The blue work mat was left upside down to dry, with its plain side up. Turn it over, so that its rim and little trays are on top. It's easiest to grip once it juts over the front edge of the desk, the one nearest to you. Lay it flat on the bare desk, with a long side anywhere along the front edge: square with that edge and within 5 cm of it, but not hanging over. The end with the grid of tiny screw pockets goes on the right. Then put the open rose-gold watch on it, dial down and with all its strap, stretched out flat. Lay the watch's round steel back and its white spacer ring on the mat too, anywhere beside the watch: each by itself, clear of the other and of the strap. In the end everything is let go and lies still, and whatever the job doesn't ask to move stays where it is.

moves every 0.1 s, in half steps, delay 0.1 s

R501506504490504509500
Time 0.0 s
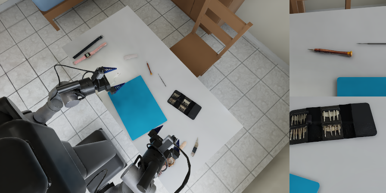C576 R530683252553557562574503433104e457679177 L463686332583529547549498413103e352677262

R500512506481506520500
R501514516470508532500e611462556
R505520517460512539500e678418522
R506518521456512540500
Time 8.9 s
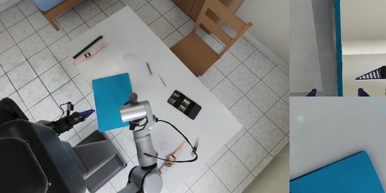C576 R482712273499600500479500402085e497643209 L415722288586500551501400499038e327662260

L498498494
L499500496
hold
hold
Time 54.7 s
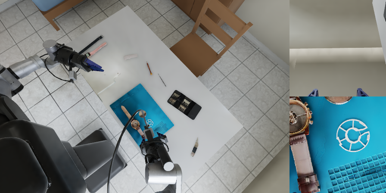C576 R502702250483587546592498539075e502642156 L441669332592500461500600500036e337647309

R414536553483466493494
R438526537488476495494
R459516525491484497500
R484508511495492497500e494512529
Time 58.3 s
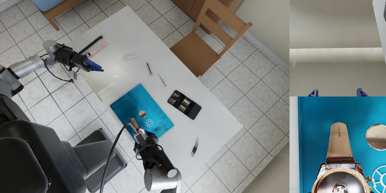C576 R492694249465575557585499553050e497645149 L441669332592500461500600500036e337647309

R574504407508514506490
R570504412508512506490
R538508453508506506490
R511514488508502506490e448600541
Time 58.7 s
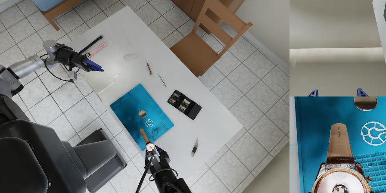C576 R505695232465568564588500548050e489644137 L441669332592500461500600500036e337647309

R480512529510496505490e453612564
R467506558514494506490e480558550
R460510562511490503490
R454516564512490505490
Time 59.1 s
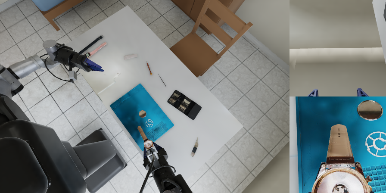C576 R500698238461563567587501550050e482659146 L441669332592500461500600500036e337647309

R454518562509490503490
R455520559509488503490
R457524559507490502490
R458528556502490501490
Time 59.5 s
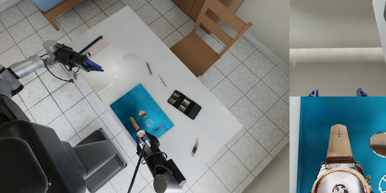C576 R490702252455558568584500555050e483662152 L441669332592500461500600500036e337647309

R469542543492490494490
R478548532486492488490
R485542521473496479490
R491536513462498472490
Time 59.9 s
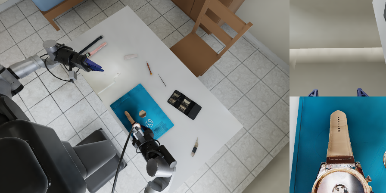C576 R484712260456567560581501559050e486663160 L441669332592500461500600500036e337647309

R491522513461496468490e543478566
R491522511461496468490e535480581
R491518513464496469490
R489516514467498474490
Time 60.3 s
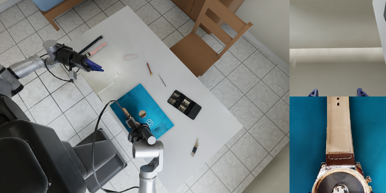C576 R482718262473589536581500559050e493660174 L441669332592500461500600500036e337647309

R497512509478498484490
R498508507489498493490
R504504501
hold
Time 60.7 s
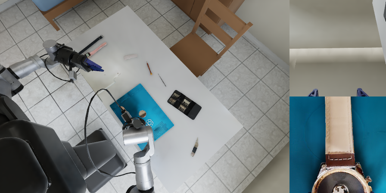C576 R481720263482595524580500560050e494659185 L441669332592500461500600500036e337647309

hold
hold
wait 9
R504500501499502498516
R504498501499502498516
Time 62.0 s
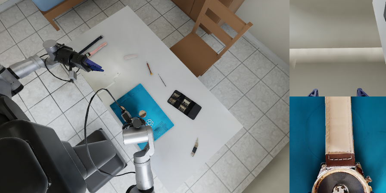C576 R481720263482596523580500560051e494659186 L441669332592500461500600500036e337647309

R502480501500500500513
R502460499
R521440487504504501500e533464478
R538432472509510502500e542456452
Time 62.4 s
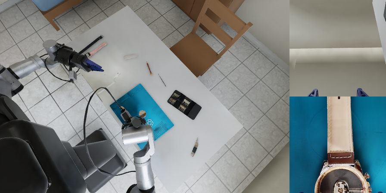C576 R481715263481595524580501559064e495657184 L441669332592500461500600500036e337647309

R570442448516518504508
R587458428521522508508
R599468414522526510509
R598466416522528510505
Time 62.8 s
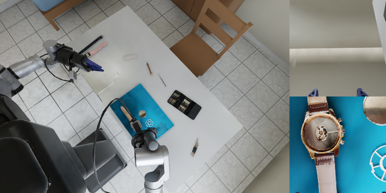C576 R495705252480591538587499549073e500650165 L441669332592500461500600500036e337647309

R596468417519528509507
R591470420517526509505
R568480440512520507505
R547486461507514504500
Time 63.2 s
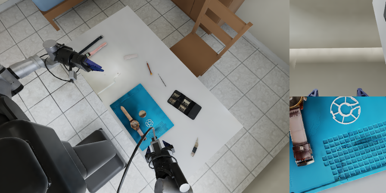C576 R513698236482582554594499533081e495644144 L441669332592500461500600500036e337647309

R521494481503506503500
R510498491e495506497
Re496508501
hold
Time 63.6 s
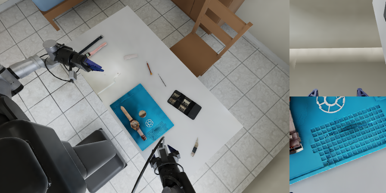C576 R517697233483581556596500529082e493643141 L441669332592500461500600500036e337647309

hold
hold
hold
hold
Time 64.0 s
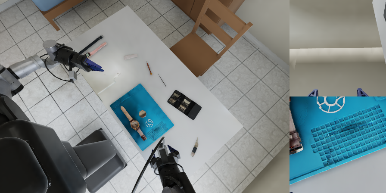C576 R517697233483581556596500529082e493644141 L441669332592500461500600500036e337647309

hold
hold
hold
hold
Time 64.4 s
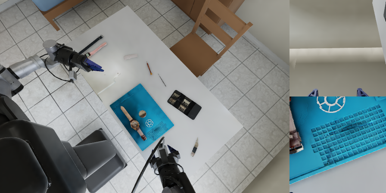C576 R517697233483581556596500529082e493644141 L441669332592500461500600500036e337647309

hold
hold
hold
hold
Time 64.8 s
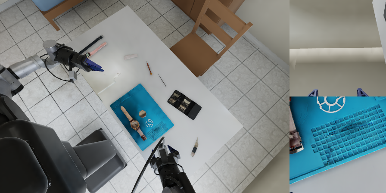C576 R517697233483581556596500529082e493644141 L441669332592500461500600500036e337647309

done
